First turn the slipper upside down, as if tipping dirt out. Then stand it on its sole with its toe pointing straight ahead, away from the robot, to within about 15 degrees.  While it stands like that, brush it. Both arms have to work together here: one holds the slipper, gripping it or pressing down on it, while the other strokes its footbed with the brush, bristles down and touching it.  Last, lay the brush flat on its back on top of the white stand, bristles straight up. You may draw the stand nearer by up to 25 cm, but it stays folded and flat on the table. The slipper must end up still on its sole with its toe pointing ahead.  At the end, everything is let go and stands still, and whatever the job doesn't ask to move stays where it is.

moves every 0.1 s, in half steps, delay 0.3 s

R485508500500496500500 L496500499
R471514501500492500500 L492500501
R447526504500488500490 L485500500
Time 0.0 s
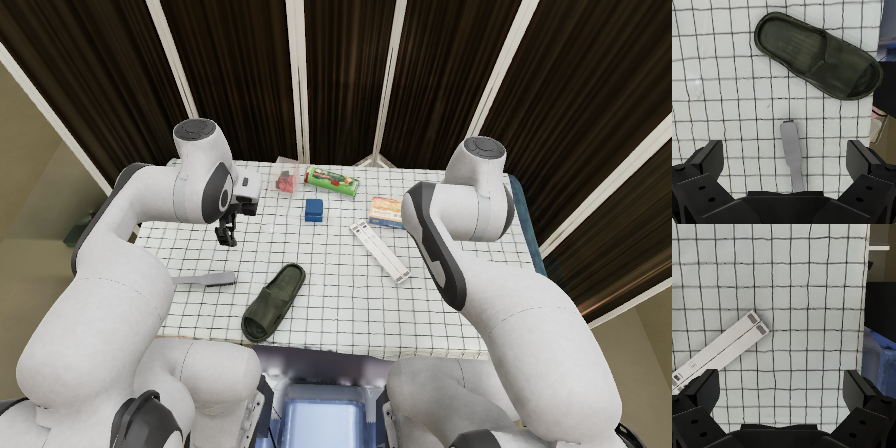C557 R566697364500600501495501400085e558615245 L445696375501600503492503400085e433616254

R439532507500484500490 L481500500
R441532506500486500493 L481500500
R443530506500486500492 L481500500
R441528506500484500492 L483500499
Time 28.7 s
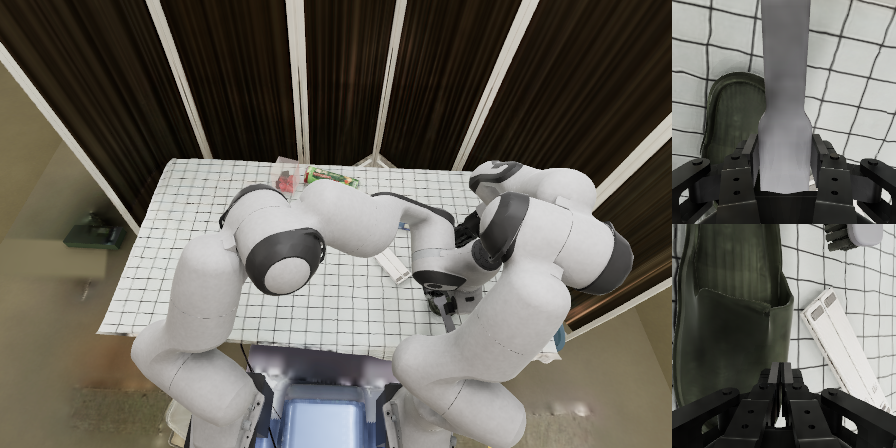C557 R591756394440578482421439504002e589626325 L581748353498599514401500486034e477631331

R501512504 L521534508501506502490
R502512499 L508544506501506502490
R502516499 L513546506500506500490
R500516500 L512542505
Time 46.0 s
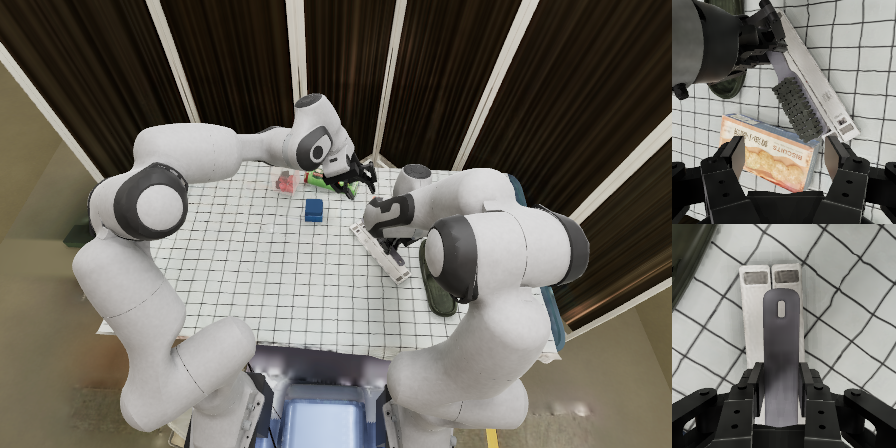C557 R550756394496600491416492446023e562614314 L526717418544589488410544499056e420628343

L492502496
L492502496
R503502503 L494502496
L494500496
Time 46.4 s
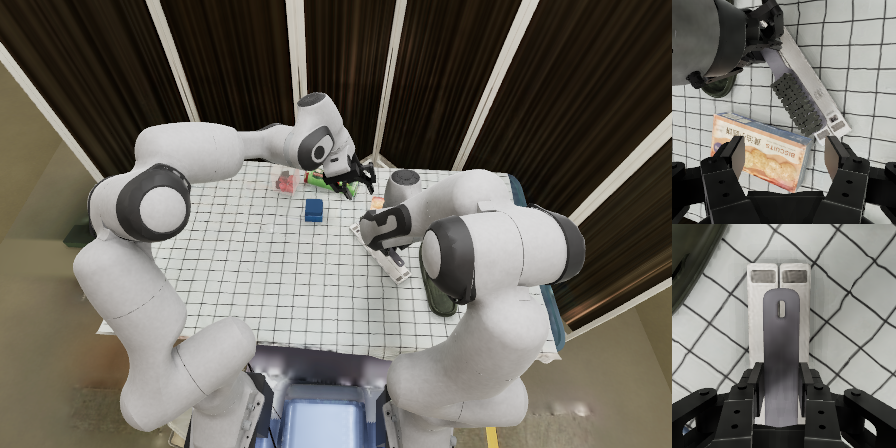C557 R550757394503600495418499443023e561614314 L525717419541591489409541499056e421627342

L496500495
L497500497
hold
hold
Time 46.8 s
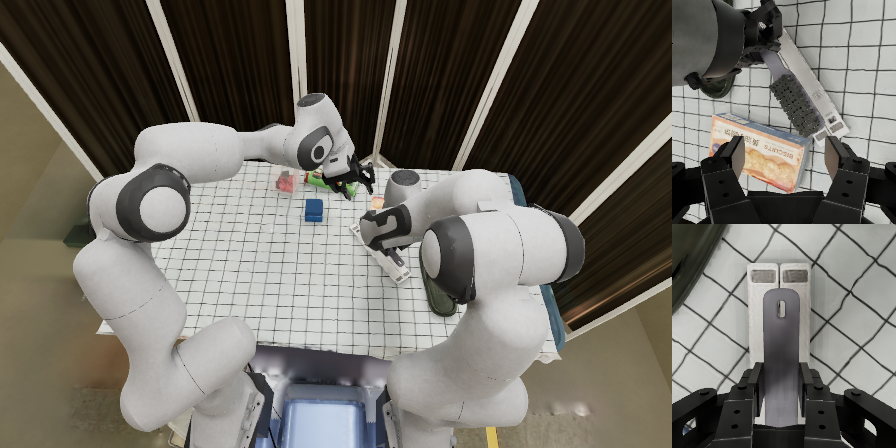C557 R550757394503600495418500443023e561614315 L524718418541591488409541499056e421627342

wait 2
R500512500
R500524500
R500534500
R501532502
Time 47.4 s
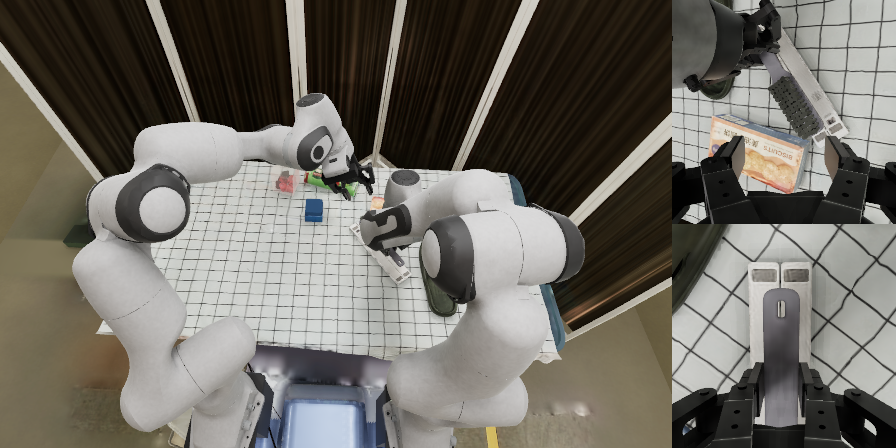C557 R550758394503600495418500443023e561614315 L524718418541591488409541499056e421626342

R501524502
R500518500
R500514500
R500514500
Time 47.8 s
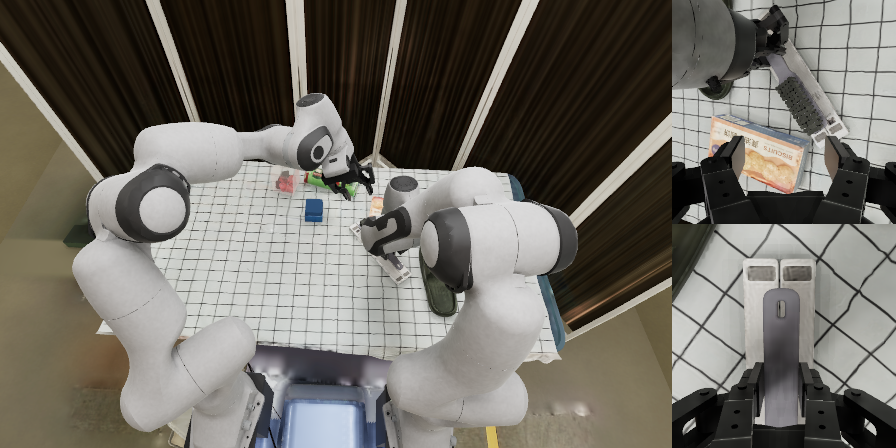C557 R550764394503600495418500443023e562616320 L524718418541591488409541499056e421626342

R501514502
R501516502
R501514502
R500508500
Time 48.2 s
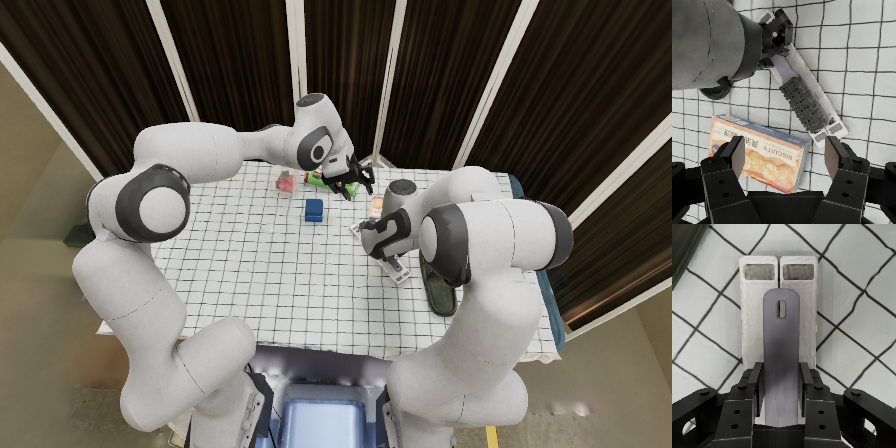C557 R550767394503600495418500443023e562618322 L524718418541591488409541499056e421626342

hold
hold
hold
R500498500500500500514
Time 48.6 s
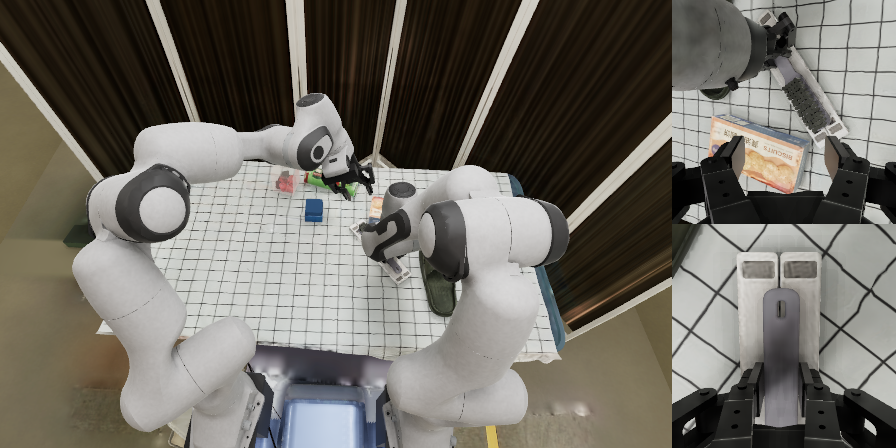C557 R550770394503600495418500443023e562619325 L524718418541591488409541499056e421626342

hold
R499498498500500500516
R499498498500500500509
R499484498
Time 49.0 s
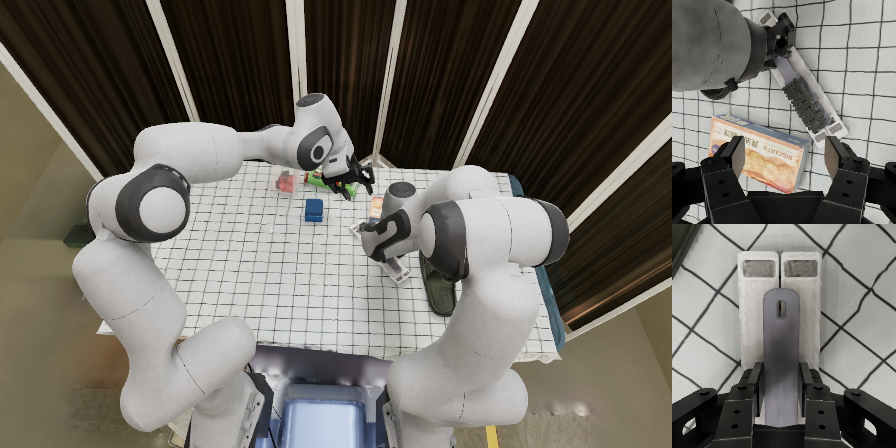C557 R550769395503600495418500443026e562619324 L524718418541591488409541499056e421626342

R500470500
R499440498
R499420498
R499412496
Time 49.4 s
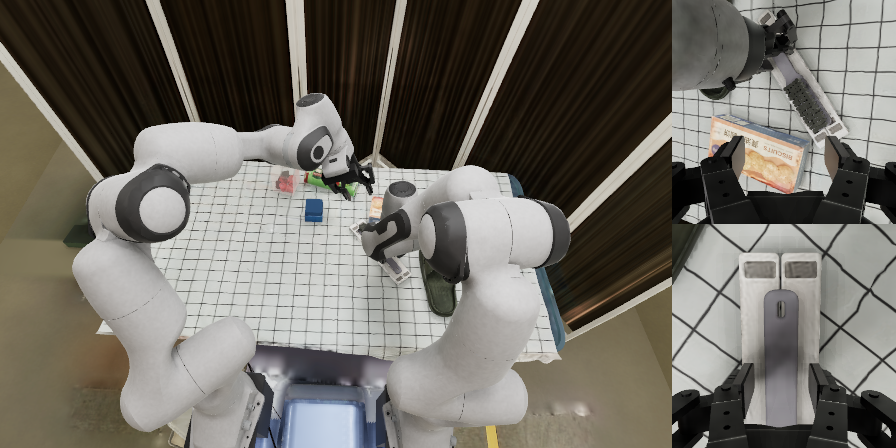C557 R551768395503600495418500443039e562618322 L524718418541591488409541499056e421626342

R499414496
R499442496
R499460498
R498488501
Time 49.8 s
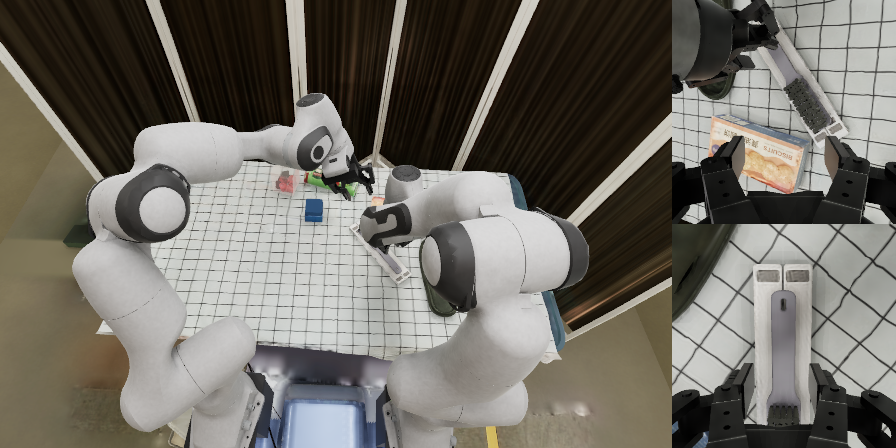C557 R551751395504600496418500443039e560612310 L524718418541591488409541499056e421626342

hold
hold
hold
hold
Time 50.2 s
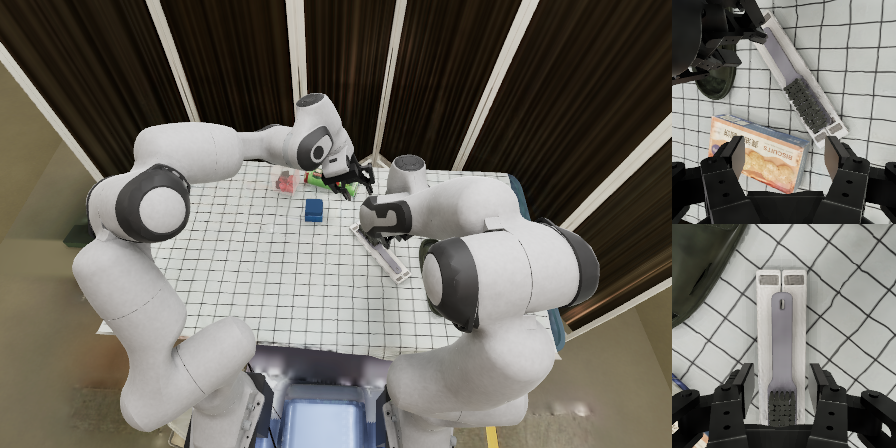C557 R550744394503600495418500443039e559610304 L524718418541591488409541499056e421626342

hold
hold
hold
hold
hold
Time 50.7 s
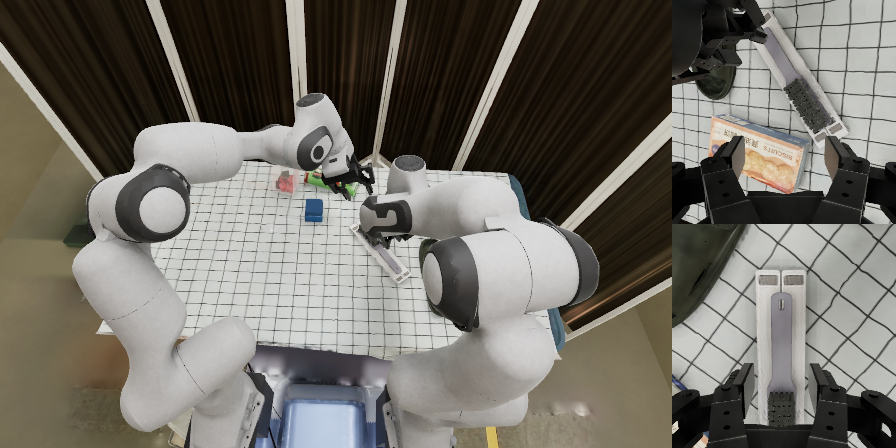C557 R550744394503600495418500443039e559610304 L524718418541591488409541499056e421626342

hold
hold
hold
hold
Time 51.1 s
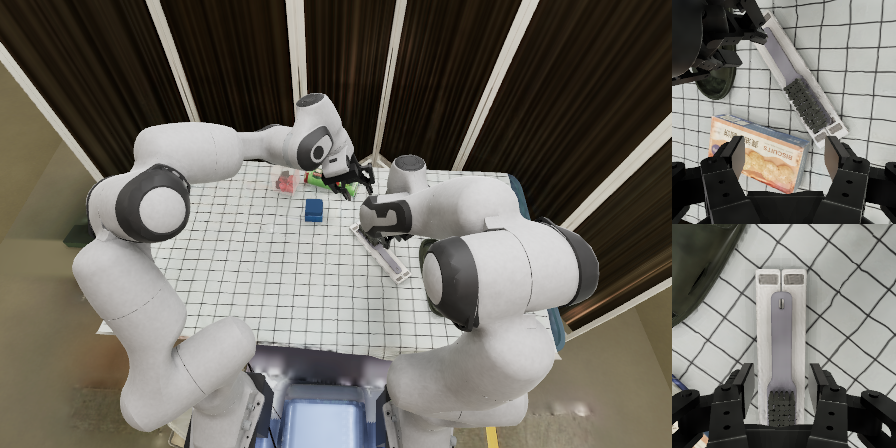C557 R550745394503600495418500443039e559610304 L524718418541591488409541499056e421626342

done
